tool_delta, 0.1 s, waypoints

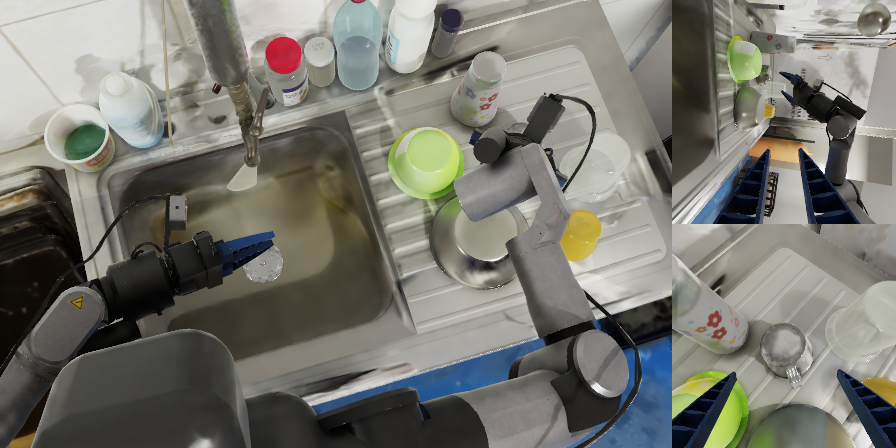R 308 1150 461, 30 81 50, 86 0 -51, 100. L -105 1069 283, 89 17 42, 12 -98 14, 27. Camera 1433, 0 96 28, 100 0 0

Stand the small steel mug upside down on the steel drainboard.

done
